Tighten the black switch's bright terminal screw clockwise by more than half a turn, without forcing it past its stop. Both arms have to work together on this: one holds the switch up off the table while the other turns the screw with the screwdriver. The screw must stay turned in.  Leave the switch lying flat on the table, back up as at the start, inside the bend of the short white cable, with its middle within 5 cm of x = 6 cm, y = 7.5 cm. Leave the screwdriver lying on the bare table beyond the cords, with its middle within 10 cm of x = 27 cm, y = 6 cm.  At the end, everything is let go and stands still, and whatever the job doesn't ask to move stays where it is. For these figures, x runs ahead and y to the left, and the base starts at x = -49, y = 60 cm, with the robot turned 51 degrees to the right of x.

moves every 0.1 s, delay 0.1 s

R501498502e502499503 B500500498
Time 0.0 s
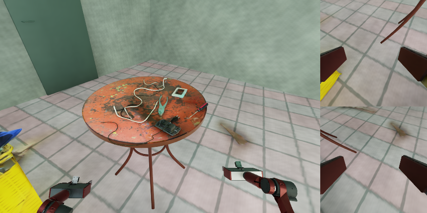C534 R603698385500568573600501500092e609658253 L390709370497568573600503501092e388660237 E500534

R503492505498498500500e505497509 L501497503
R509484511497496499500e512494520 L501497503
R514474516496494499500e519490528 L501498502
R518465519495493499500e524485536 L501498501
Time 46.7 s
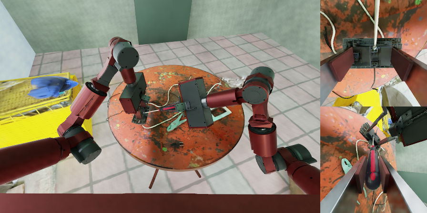C549 R512615349436566540478434572019e598632302 L482632356515599495482498402060e431610317 E500549

R499498500485508503490
R499499500485508503490
R499499500485508503490e479495501
R499499500485509503490e479495500
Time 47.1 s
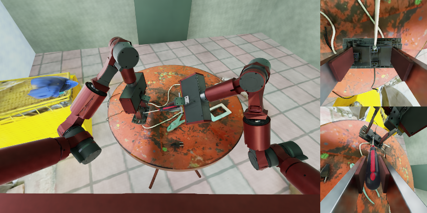C549 R512614349438572532491453588019e590629304 L482632356515599495481498402060e431610317 E500549

R498499499484509503490
R499499500484508503490
R499499500484508503490
R499498500485509503490
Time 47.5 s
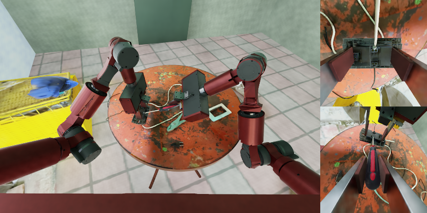C549 R512614349438575522506476597019e583627305 L482632356515599495481498402060e431610317 E500549

R499499500485509503490
R500499501484508503490
R500499500484508503490
R499499500485509503490e485495499
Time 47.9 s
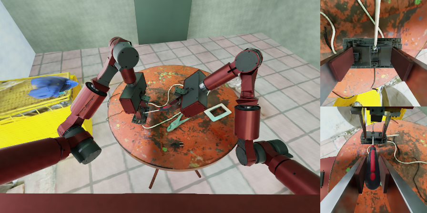C549 R512614349437576512520501598019e578624306 L482632356515599495481498402060e431610317 E500549

R499499501485508503490e485495498
R499499500484508503490
R499499500485509503490
R499499500485509503490
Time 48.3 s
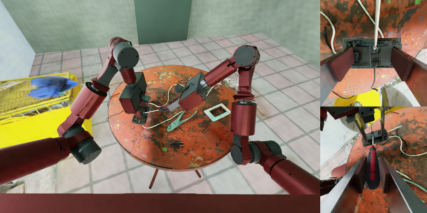C549 R512614350434575503532525591019e573623306 L482632356515599495481498402060e431610317 E500549

R500499501491504502490
hold
hold
hold
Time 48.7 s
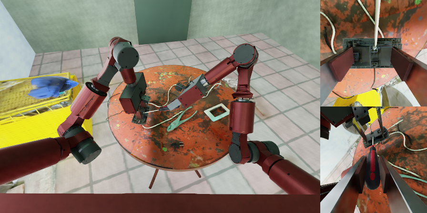C549 R512614350433574498537536586019e572622306 L482632356515599495481498402060e431610317 E500549

hold
R499500500493504501490
R499500500486508502490
R500500500485509503490
R500499501485509503490
